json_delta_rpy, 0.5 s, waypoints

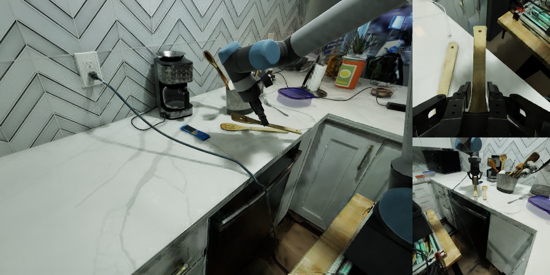R 486 -19 95, -34 -42 -84, -78 62 1, 24. Camera 76 604 456, 65 -54 -54, -62 -78 3

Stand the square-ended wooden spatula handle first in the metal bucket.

{"arm": {"position": {"x": 74.5, "y": -18.2, "z": 54.1}, "rotation": {"roll": 5.0, "pitch": -24.2, "yaw": -20.4}, "grip": 0.00}}
